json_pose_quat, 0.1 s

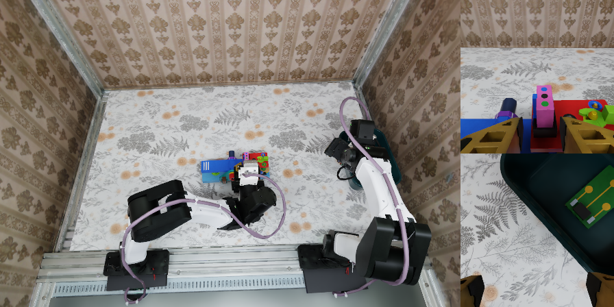R 289 -376 134, 46 -19 -86, -61 -78 -15, 78. L 276 -53 128, 99 1 -16, 1 -100 3, 29. Camera -138 -9 939, 49 1 -87, -3 -100 -2
{"right": {"position": [0.289, -0.376, 0.134], "rotation": [0.011, 0.906, -0.333, 0.260], "gripper": 0.078}, "left": {"position": [0.276, -0.053, 0.128], "rotation": [0.007, 0.762, 0.015, 0.648], "gripper": 0.029}}

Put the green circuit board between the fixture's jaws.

{"right": {"position": [0.295, -0.412, 0.130], "rotation": [0.062, 0.857, -0.453, 0.239]}, "left": {"gripper": 0.028}}
